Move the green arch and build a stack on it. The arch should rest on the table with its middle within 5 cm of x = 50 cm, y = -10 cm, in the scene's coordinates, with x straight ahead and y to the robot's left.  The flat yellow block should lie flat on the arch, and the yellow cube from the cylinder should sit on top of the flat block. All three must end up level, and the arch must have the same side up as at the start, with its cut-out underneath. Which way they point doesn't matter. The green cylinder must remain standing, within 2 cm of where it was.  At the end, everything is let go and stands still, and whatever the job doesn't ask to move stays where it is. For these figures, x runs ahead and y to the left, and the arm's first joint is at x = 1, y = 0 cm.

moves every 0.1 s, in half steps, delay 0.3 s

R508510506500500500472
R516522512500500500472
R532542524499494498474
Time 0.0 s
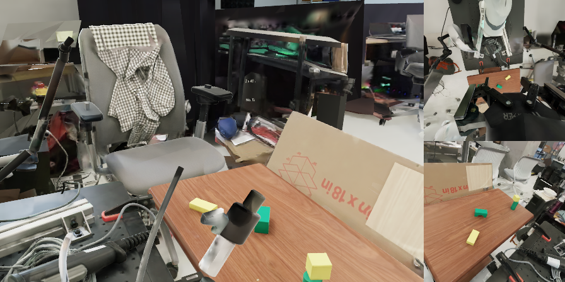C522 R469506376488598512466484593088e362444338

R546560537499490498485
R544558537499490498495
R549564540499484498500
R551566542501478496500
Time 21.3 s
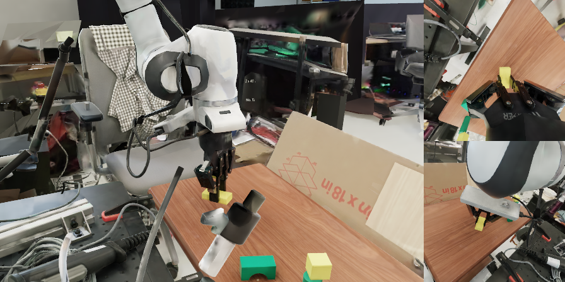C522 R505606429503600501543498590028e437453402

R507486429499474504490
R511486428499472504490
R513486428501468502490
R519488420501464502490
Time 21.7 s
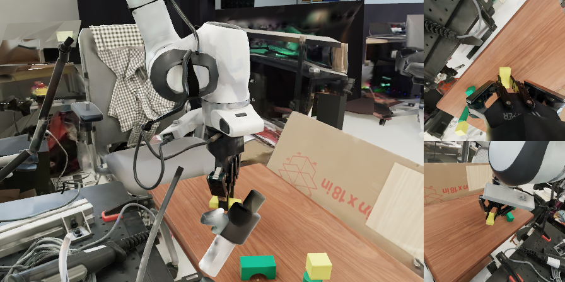C522 R509605419502600500531500595028e440451397

R511488437501474502490
R516488433501472502490
R518490431498470501490
R520492426498466501490
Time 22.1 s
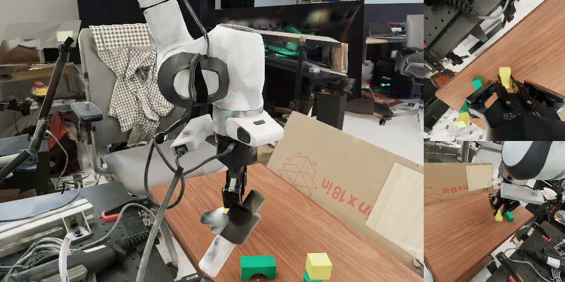C522 R514605409501600500517500598028e444450392

R516492439500472500490
R516496446500478500490
R516500454500484500490
R516504460500486500490
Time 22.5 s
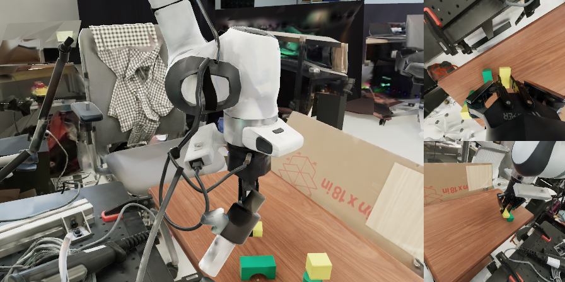C522 R518606396500600500502500600028e448450387

R517506464500488500490
R516508468498490501490
R512508478498494499490
R507514488
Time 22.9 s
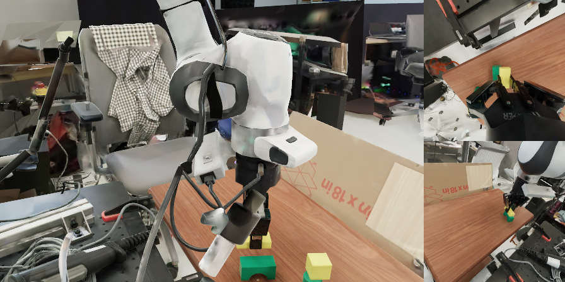C522 R521606390500600501495499600028e450450383

R503518495
R502522499
R503524497
R505526496
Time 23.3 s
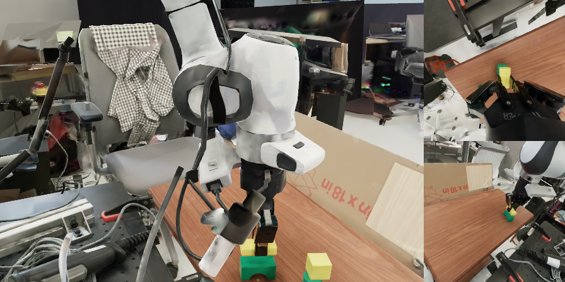C522 R522607387500600501494499600028e452451382

R505522496
R505516496
R504510499
R504506499
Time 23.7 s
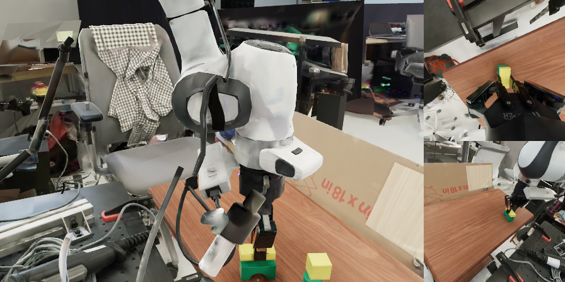C522 R522610387500600500493500600028e453452382

R504502499
R504502499
hold
hold
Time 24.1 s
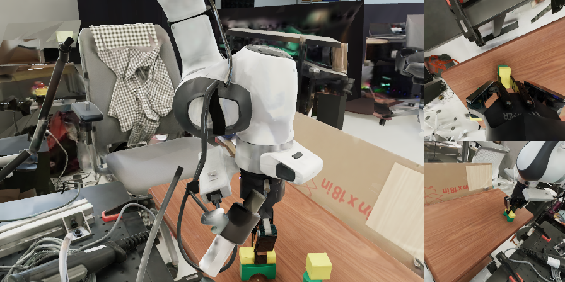C522 R522611387500600500493500600028e454453382

hold
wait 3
R499500498500498500532
R499502498500498500532
R499502498500500500532
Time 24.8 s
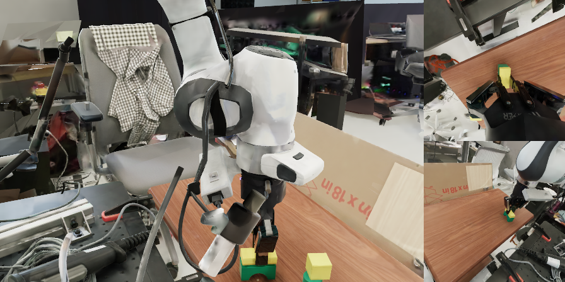C522 R522611387500600500493500600028e455454382

R498502499500500500523
R498490501500500500514
R498478501
R500450500
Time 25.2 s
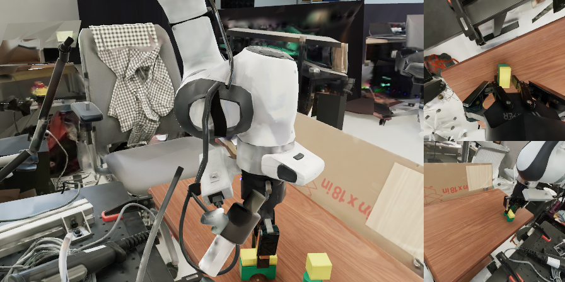C522 R522611387500600500493500600056e455454382

R499424498
R506392490501504502500
R506370486501508504500
R518380474501510504500
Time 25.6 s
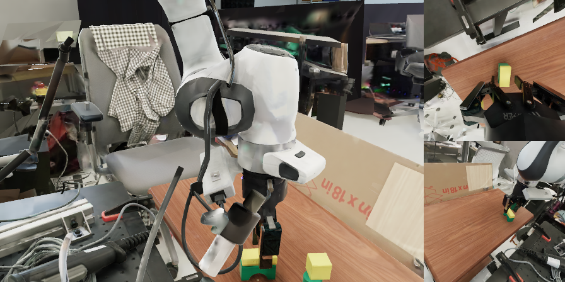C522 R524610387501600500491500600060e454453381

R528400465502510506500
R531430462502510506500
R538462458500508506500
R539484460499506504500
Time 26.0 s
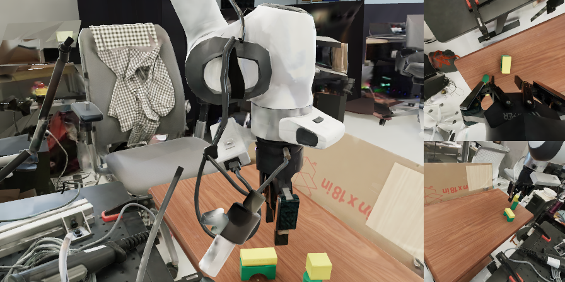C522 R529595383502600500491500600060e447446378

R537496462499504504500
R534504467500504506500
R527506478500502506500
R523510485
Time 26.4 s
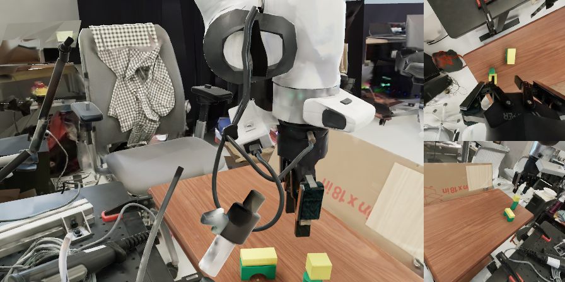C522 R536588376503600500495500600060e447445374

R516512491
R513512496
R510512499
R511510501504502505500
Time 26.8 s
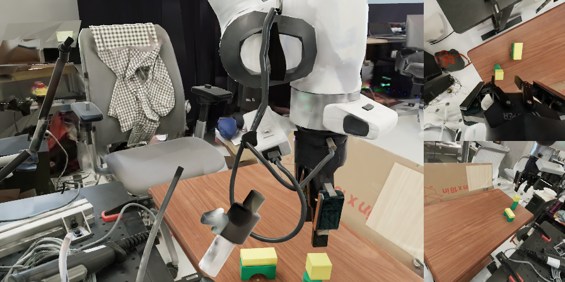C522 R541589371502600499496501600060e450447374

R509510502505502505500
R509510502505502505500
R505506505505502505500
R502504508505502505500
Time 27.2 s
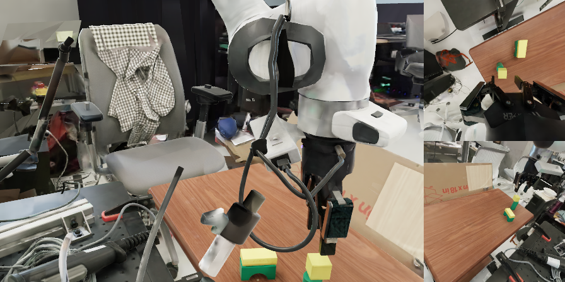C522 R543591369502600498495502600060e452449374

R499500513505502505500
R498498515505502505500
R496498514505502505500
R496498514505502505500
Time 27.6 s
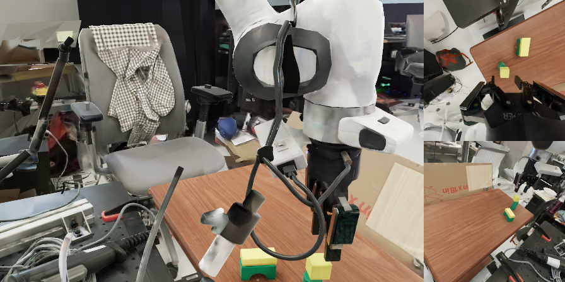C522 R544592368502600498495502600060e453450374

R497498511
R498500507
hold
hold
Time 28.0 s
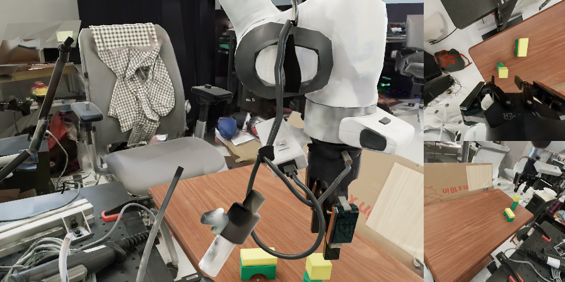C522 R543591369500600500496500600060e453450374

hold
hold
hold
hold
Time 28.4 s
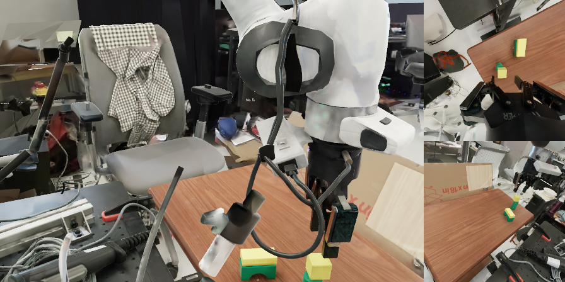C522 R543592370499600500496500600060e454450374

R500508500
R500518500
R500532500
R502538499
R505538496
R507534496
R509526493
R509522495
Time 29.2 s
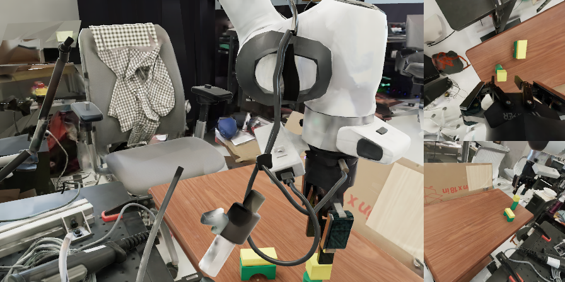C522 R542596371498600501496499600060e455452375

R509518495
R509518495
R509520495
R509516495
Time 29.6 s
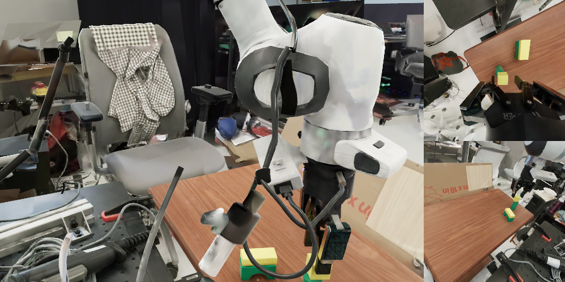C522 R542599370498600500496500600060e457454376

R509510495
R509506495
R509502495
R509500495
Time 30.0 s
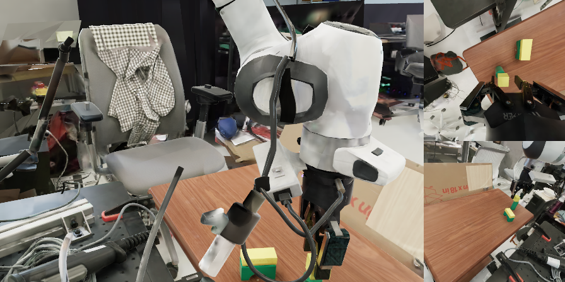C522 R542602370498600500496500600060e459455376

R509500495
R505502496
R501502498
hold
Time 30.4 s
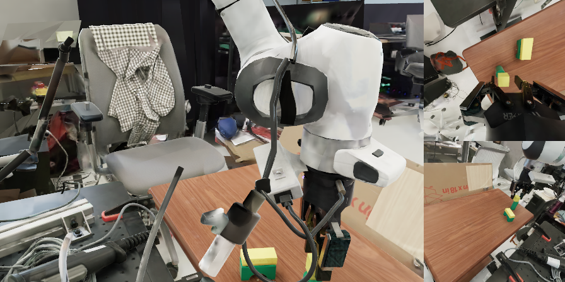C522 R542602370498600500496500600060e459456376

hold
hold
hold
hold
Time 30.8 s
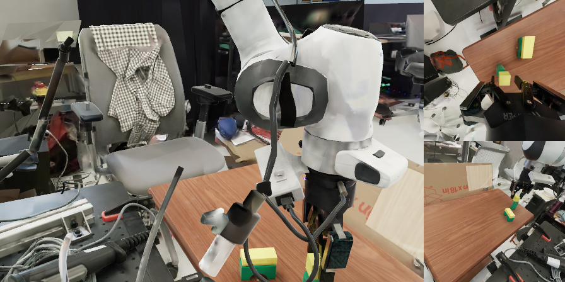C522 R543602370500600500496500600060e459456376

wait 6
R500496500500502500460
R500494500500502500460
R500494500500502500460
R500494500500502500460
R500494500500502500463
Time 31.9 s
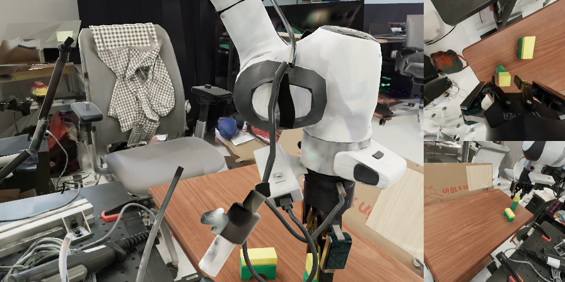C522 R543603370500600500496500600053e459456376

R500494500500502500471
R500482500500502500471
R500470500500502500471
R486448508
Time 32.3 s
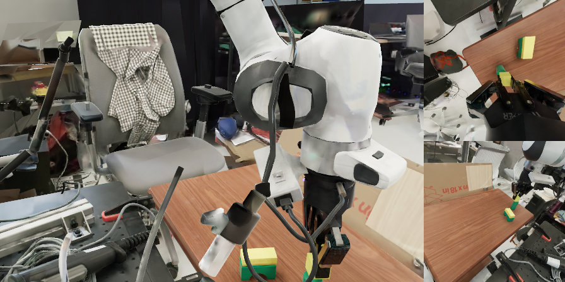C522 R543603370500600500496500600029e459455376

R470428519498500501490
R444436537
R423448551497496505490
R412466556497496505490
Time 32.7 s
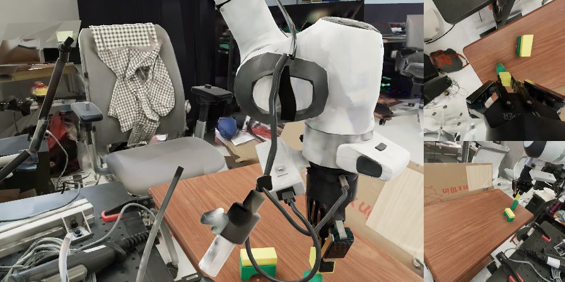C522 R544598371502600501496499600029e456453375

R408492555497496505490
R413512552
R423522545496498501490
R446520530
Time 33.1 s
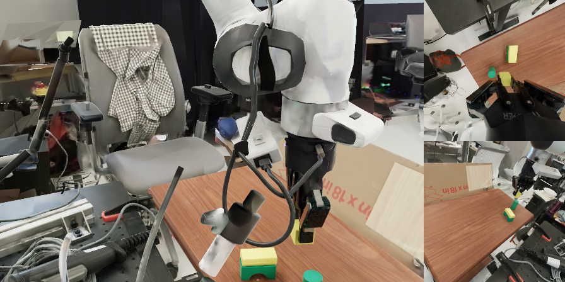C522 R536592378501600502494498600029e449447376

R466528518
R482534509
R489538505498500499490
R493542506
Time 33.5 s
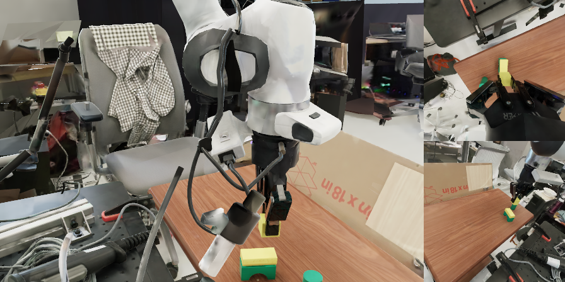C522 R524595386500600501492499600029e446445378

R497544505
R501536502
R506532498
R508528498
